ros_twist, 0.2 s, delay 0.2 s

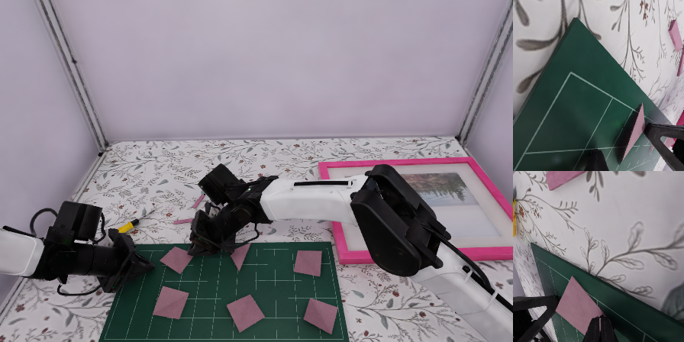R 313 158 20, 2 69 -72, -3 -72 -69, 0. L 280 249 16, 40 -55 -73, 46 -57 68, 0. Camera -161 -6 635, 77 2 -64, -2 -100 -5

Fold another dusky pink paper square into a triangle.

right_twist: {linear: {x: -0.007, y: -0.011, z: -0.049}, angular: {x: -0.05, y: 0.08, z: 0.01}}
right_gripper: {position: 0.000}
left_twist: {linear: {x: 0.014, y: -0.040, z: 0.003}, angular: {x: 0.00, y: -0.01, z: -0.02}}
left_gripper: {position: 0.000}
